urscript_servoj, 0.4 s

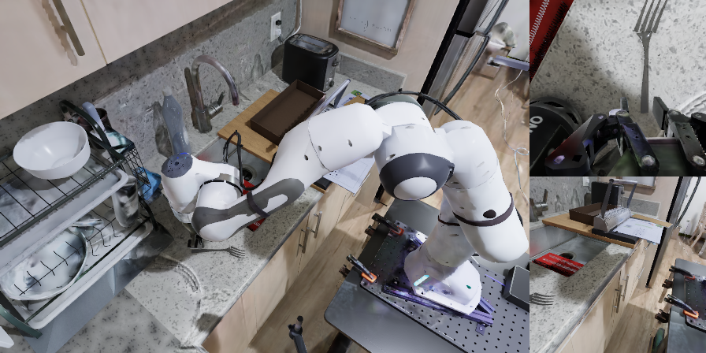R joints 38 36 -6 -90 0 126 -2, 590 376 212, 2 -3 -100, -56 83 -4, 35. Camera 157 654 1074, 38 -52 -77, -81 -59 0
servoj([0.6653, 0.6281, -0.1057, -1.5779, 0.0075, 2.2006, -0.0433])
rq_move(154)

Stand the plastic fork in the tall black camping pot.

servoj([0.6386, 0.6311, -0.0716, -1.5720, 0.0430, 2.1958, -0.0581])
rq_move(156)
